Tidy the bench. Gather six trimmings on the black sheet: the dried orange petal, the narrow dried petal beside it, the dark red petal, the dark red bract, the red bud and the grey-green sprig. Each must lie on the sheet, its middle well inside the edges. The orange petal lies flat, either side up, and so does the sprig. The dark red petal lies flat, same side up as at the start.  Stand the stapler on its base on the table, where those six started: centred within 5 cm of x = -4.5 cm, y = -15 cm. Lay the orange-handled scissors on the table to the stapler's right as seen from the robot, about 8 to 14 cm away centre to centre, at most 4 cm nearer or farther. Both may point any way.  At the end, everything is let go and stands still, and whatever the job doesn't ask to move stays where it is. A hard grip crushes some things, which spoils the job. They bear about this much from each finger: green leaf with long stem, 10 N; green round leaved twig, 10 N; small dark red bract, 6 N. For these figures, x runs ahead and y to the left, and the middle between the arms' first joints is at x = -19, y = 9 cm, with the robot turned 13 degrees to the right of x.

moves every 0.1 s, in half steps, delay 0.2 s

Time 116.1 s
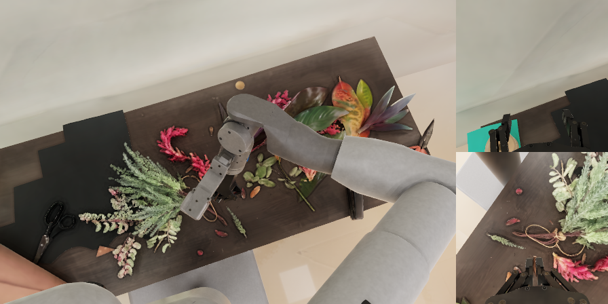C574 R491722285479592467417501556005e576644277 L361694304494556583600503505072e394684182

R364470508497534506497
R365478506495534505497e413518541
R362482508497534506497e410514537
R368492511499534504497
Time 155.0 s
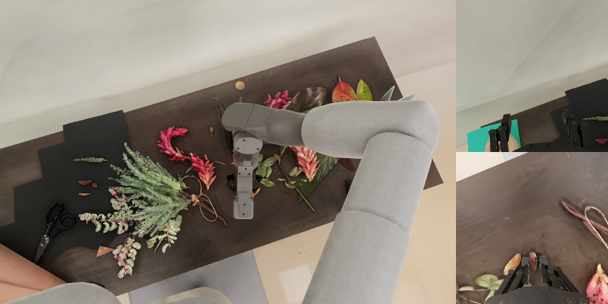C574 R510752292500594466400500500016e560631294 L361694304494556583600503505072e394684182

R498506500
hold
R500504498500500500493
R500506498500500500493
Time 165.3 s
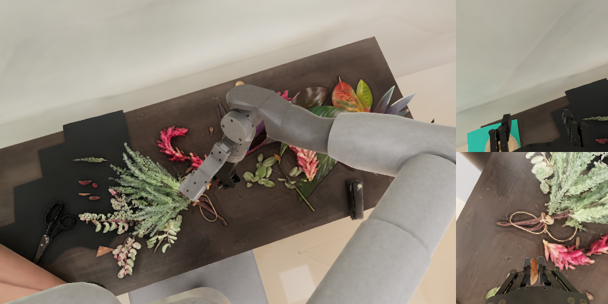C574 R490728294476593471424501565010e572632286 L361694304494556583600503505072e394684182

R367460519497532506500
R365466518499532506500
R363472518499532508500e420548518
R365478516497534508500e413554511
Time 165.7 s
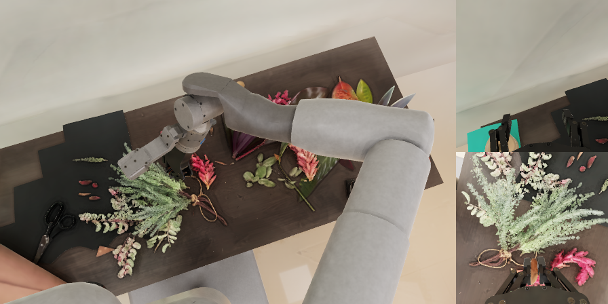C574 R463718299466591476443500582010e559636293 L361694304494556583600503505072e394684182

R362500512495534507500
R363520514497532508500
R378554511497534508500
R393580507497534508500
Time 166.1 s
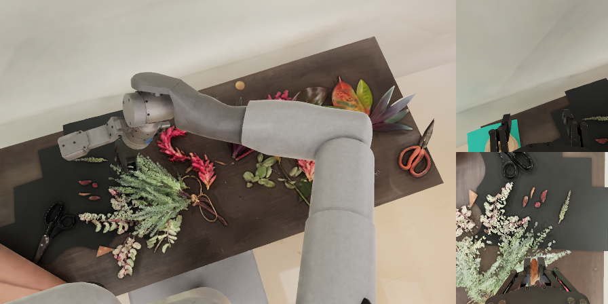C574 R435716303457589485466499594010e541646294 L361694304494556583600503505072e394684182

R416608501495532505500
R431620500495532505500
R452614497495520503500e433558441
R463604493496510501500
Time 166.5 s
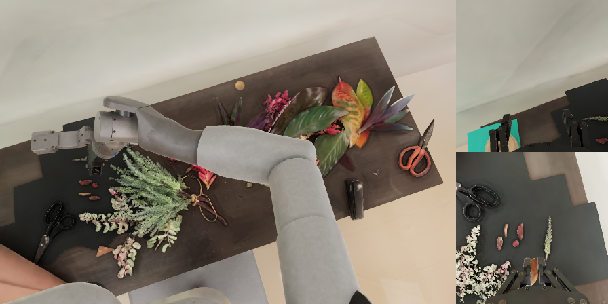C574 R414733307449586497490498599010e523659287 L361694304494556583600503505072e394684182

R474572497496506499500
R484548497
R492522501500500500513
R498508500500498500513
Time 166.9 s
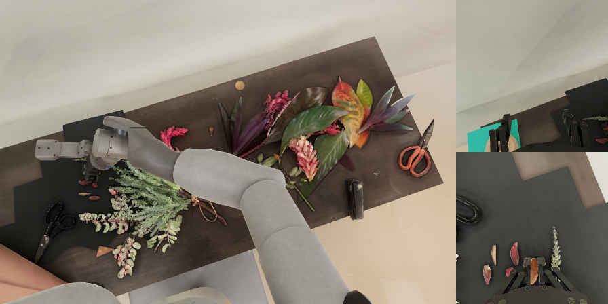C574 R407750306448586498497500600010e512666279 L361694304494556583600503505072e394684182

R500502498500498500509
hold
hold
hold
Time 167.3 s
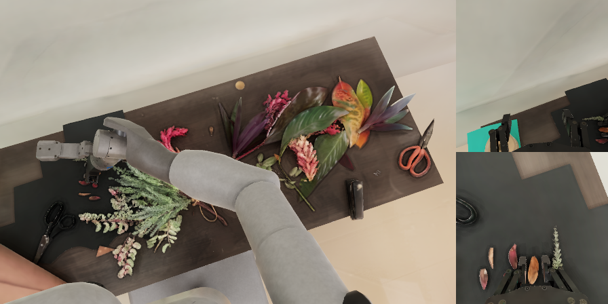C574 R407752307448586498497500600022e510666278 L361694304494556583600503505072e394684182

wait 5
R510472500
R521444498
R536408500500494498500
R547384498500488498500
R561376501503478496526
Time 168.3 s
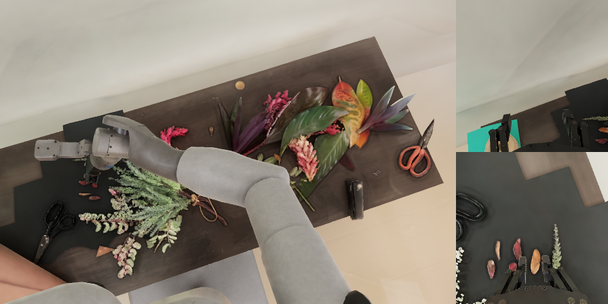C574 R410745305450586497495501600022e516665281 L361694304494556583600503505072e394684182

R575382499503468494526
R595402501505464493516
R614420500507464493500
R631452495506466491500
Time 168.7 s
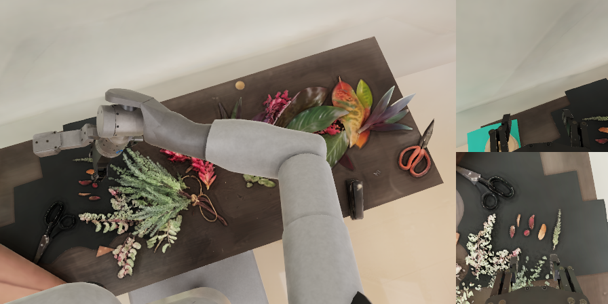C574 R424721303454588488476501597047e531654291 L361694304494556583600503505072e394684182

R637474494506466491500
R641498493506464491500e596462487
R642508491505464493500e594468476
R641514487503466492500
